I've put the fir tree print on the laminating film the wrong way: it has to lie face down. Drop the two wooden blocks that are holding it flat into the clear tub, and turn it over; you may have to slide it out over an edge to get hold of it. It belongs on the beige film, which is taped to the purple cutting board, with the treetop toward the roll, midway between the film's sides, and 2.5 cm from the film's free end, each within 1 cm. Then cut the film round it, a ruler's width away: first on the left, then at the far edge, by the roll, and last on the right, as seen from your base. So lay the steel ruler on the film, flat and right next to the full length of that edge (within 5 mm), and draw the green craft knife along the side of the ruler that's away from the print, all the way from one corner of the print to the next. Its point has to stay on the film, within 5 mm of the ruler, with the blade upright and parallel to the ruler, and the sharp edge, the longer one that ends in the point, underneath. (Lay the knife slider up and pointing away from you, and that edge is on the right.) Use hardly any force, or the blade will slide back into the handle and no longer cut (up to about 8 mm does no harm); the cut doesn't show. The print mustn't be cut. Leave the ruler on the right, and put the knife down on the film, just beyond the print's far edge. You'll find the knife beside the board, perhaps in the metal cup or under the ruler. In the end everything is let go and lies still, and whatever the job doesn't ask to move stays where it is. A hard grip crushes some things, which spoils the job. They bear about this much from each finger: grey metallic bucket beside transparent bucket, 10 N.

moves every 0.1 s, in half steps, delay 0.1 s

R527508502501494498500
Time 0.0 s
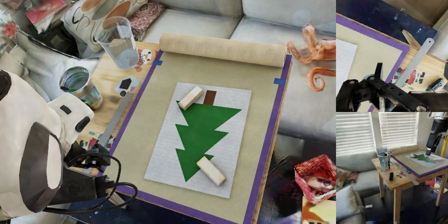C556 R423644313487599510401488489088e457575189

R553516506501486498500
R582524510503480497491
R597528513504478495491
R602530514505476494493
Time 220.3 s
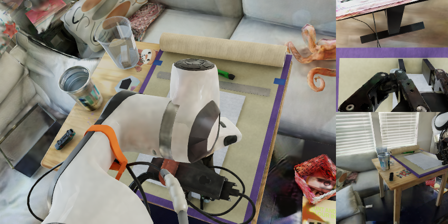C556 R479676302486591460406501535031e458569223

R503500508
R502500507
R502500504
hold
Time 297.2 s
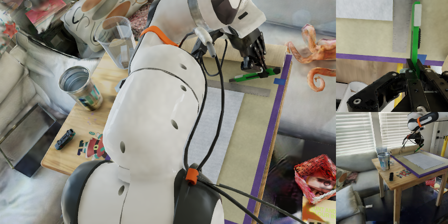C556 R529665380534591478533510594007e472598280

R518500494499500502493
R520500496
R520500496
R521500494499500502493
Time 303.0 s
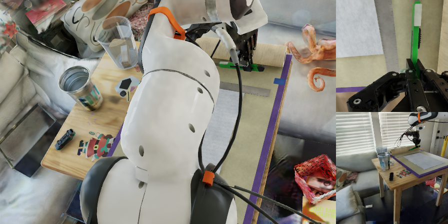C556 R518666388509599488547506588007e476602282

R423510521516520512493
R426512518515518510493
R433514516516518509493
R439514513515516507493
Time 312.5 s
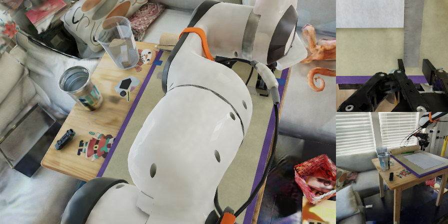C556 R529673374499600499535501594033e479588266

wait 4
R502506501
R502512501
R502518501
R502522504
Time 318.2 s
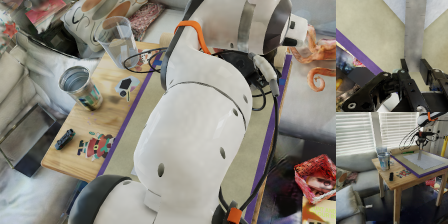C556 R524670378498600499450500587025e481590268

R487478491496442502490
R488478490496444502490
R488478490496444502490
R488478490496444502490
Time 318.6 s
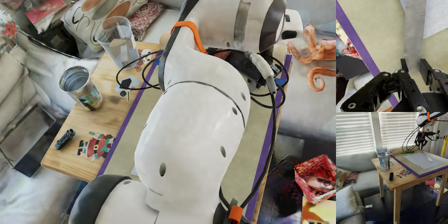C556 R523670378498600498430500571025e481590269

R488480490496444502490
R488480490496444502490
R491488489496452502490
R492496488497460500490
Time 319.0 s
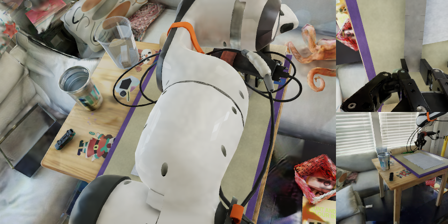C556 R521670379499600497411501546025e481591269

R495502488499474502490
R498506487500484500490
R498508487500492500490
R499502489
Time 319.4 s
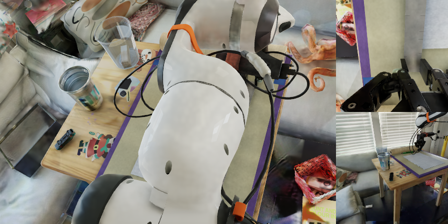C556 R520673379499600496407501537025e481591269

R498502487
R499502489
R499498489
R499498489
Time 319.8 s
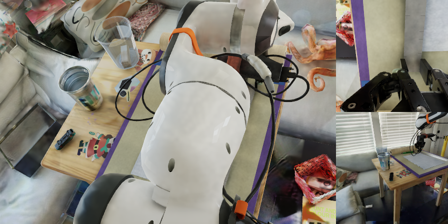C556 R520676379499600496407501536025e482592270

R499496489
R498492490
R499490489
R499490489
R499490489
R499490489
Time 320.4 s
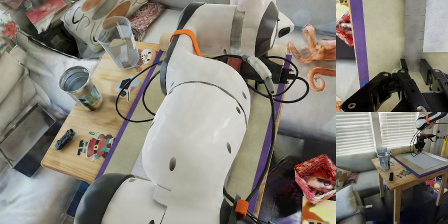C556 R520676379499600496407501536025e482592270

R498490487
R498490487
R496490489
R497492492
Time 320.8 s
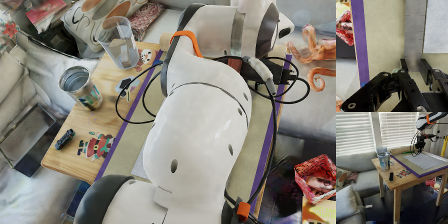C556 R520676378499600496407500536025e482591269

R498492496
R498496499
hold
hold
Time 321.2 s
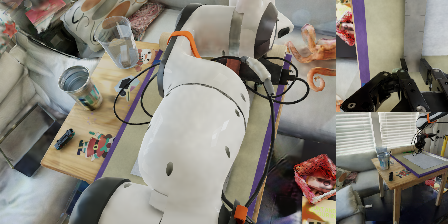C556 R520675377500600496407501536025e481590268

R502502504
R502502504
R502502504
R502502504
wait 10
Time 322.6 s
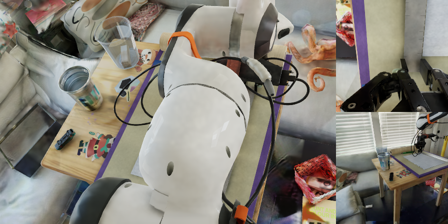C556 R520676377499600496407501536025e481590268

hold
hold
hold
hold
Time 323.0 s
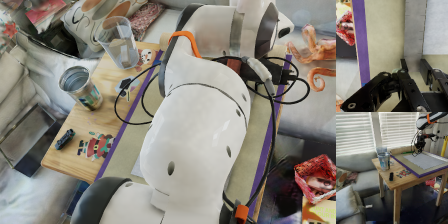C556 R520675378499600497407501536025e482590268

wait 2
R498500499501500498490
R498502499
R498504499
R497506500504500498490
R497508500
R497510497
R495510493
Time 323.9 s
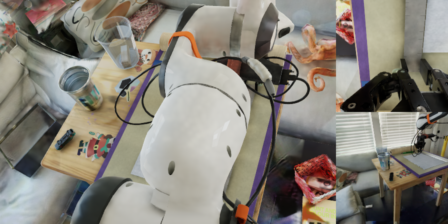C556 R520676378500600498407501536025e482590268

R495508493
R495506493
R497504495
R497504495
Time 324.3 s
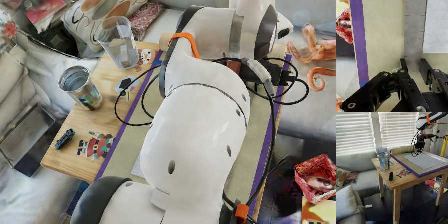C556 R520677379500600498407501536025e482590268

R497504495
R495504493
R497504492
R497504492
R498502493
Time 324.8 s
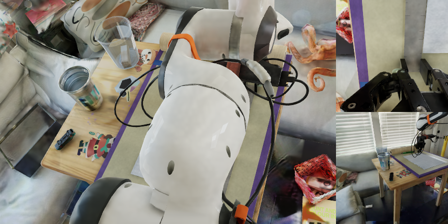C556 R520677379500600499406501535025e481590268

R498502493
R500502494
R500502494
R501502496
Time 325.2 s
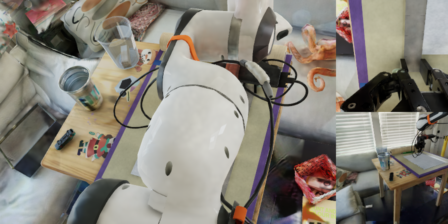C556 R520677378501600499406501535025e481589267

R501502496
R500502497499500502514
R500500497499500502509
R500500497499500502509
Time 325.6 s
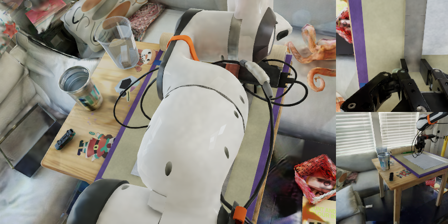C556 R520677378501600499407501536031e481589267

hold
R494498500
R496498499
R496498499
R496498499
R496498499
R496498499
R496498499
R496498499
R496498502
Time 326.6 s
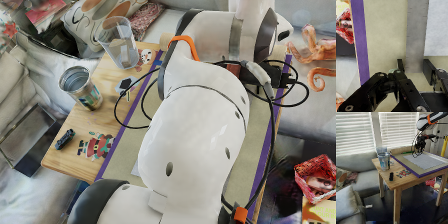C556 R520677377500600499407501536034e481589267

R497498503
R497498503
R497498503
R497478503
R499460504
R499442507502506501500
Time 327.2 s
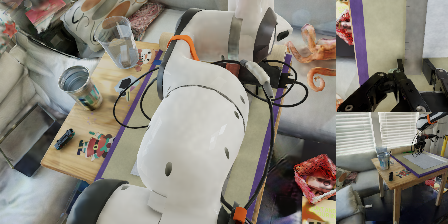C556 R520676377500600498407501536034e481589267

R499426513502512504500
R498434517501524508500
R494448522499536513500
R492468527498546514500
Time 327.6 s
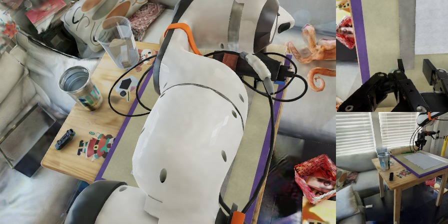C556 R517667376495600496410497543034e481589267

R495482533496550517500
R497492537497554519500
R500494540497556519500
R500494540497556519500
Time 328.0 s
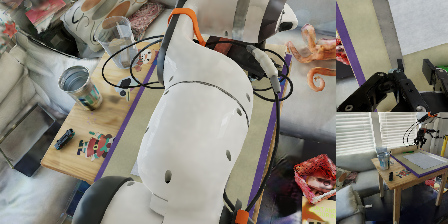C556 R514665378484599496424490564034e483591269

R498492538496556520500
R500490537496556520500
R500490537494556519500
R501490535494556519500
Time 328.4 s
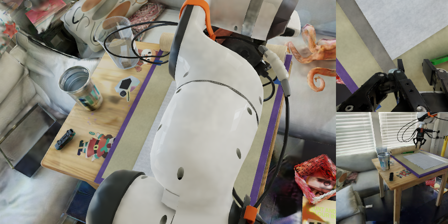C556 R511664380474596497442486580034e484594271

R500490534494556519500
R501490533496556520500
R501490530496558520500
R502488531494558519500
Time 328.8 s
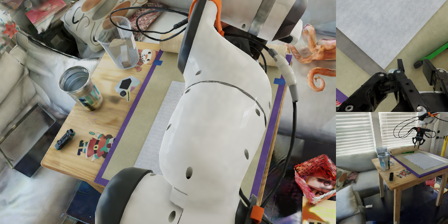C556 R508663383463593502466484593034e486596272

R502490531494558519500
R502494531494558519496
R502496531496558517500
R502498528496560517500
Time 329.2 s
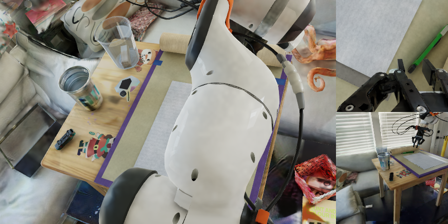C556 R505661387453588510496487599030e487596271

R502498525496560517500
R500494521496560517500
R500490518494560516500
R500488516494562516500
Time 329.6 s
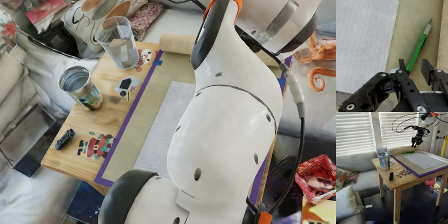C556 R503661391447582520523491597030e487594269

R499488513494562516500
R502496510494558516500
R503504505494554513500
R507518504495542509500
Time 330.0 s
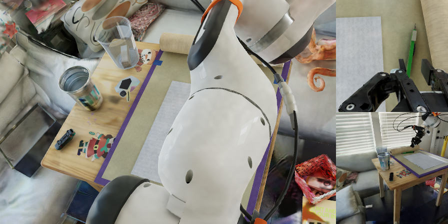C556 R500660394445578530547499588030e485591267

R510526501497530503500
R513528501500522500500
R516524503500518497500
R516518503500514497500
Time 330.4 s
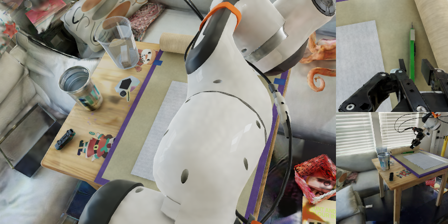C556 R499664394445577534554502584030e484589265

R516514503501512496500
R516514506501510496500
R516516506503510497500
R516514509503510497500
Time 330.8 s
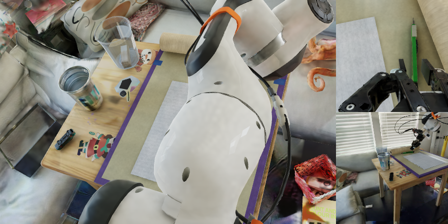C556 R499667393445577533555503584030e484589265

R516510509504510495500
R518506510504508495500
R518502510504508495500
R518500510504508495500
